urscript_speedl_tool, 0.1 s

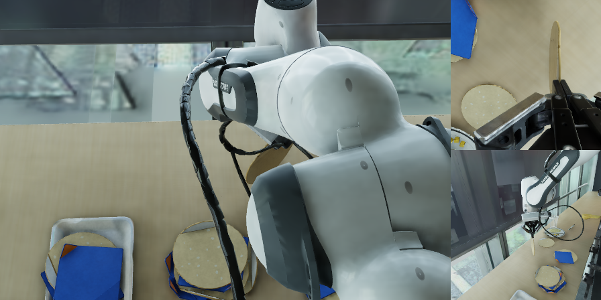R 88 1057 698, 0 100 0, -70 1 71, 3. Camera 1211, 0 85 53, 100 0 0

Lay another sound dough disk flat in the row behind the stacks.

speedl(in_tool([0.002, -0.002, 0.003, 0.00, 0.00, 0.00]), a=5)
rq_move(246)
